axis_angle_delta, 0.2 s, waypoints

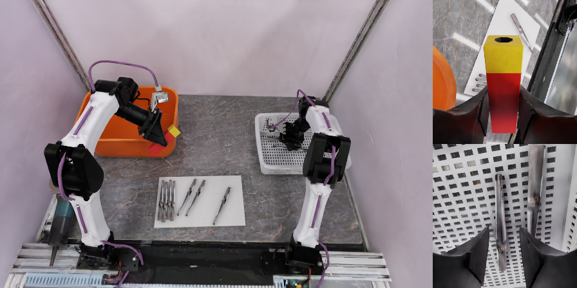R 461 -351 34, 7 32 -94, 99 -12 4, 38. L 346 138 216, -8 -80 -60, -73 -37 58, 32. Camera -119 -44 913, 55 0 -84, 2 -100 1

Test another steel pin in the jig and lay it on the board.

right position: -0.4 0.0 -1.2; rotation: 0.01 1.00 0.01 1.6; gripper: 3.8
left position: -0.1 0.0 0.0; rotation: -0.03 0.53 0.85 0.2; gripper: 0.0
